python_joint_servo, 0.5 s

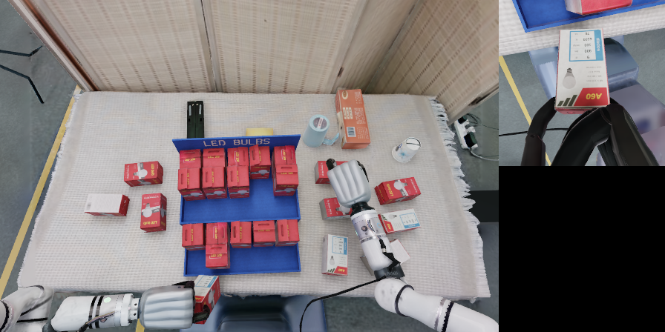R joints 25 -85 33 -101 -58 53 -96, 483 -264 168, 33 -1 -94, 83 48 28, 91, tips -39 76 133, -46 154 136, -41 83 78, -53 81 63, -67 76 50. L joints -50 -63 23 -98 134 75 23, 169 137 149, -27 -23 -93, -11 -96 27, 56, tips 31 85 127, 50 130 142, 41 79 82, 51 81 63, 66 81 50. Camera 217 -2 872, 40 0 -92, -1 -100 0
right.servo_j([0.436, -1.489, 0.583, -1.769, -1.014, 0.922, -1.682])
right.gripper.move(0.091)
right.move_thumb(-0.039, 0.076, 0.133)
right.move_index(-0.046, 0.154, 0.136)
right.move_middle(-0.041, 0.083, 0.078)
right.move_ring(-0.053, 0.081, 0.063)
right.move_little(-0.067, 0.076, 0.050)
left.servo_j([-0.864, -1.108, 0.403, -1.703, 2.336, 1.304, 0.399])
left.gripper.move(0.056)
left.move_thumb(0.031, 0.085, 0.127)
left.move_index(0.050, 0.130, 0.142)
left.move_middle(0.041, 0.079, 0.082)
left.move_ring(0.051, 0.081, 0.063)
left.move_little(0.066, 0.081, 0.050)

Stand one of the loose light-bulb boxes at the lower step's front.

right.servo_j([0.594, -1.498, 0.513, -1.546, -0.536, 1.002, -2.027])
right.gripper.move(0.087)
right.move_thumb(-0.039, 0.075, 0.134)
left.servo_j([-1.301, -1.267, 0.343, -1.534, 2.139, 1.201, -0.285])
left.gripper.move(0.036)
left.move_thumb(0.031, 0.084, 0.127)
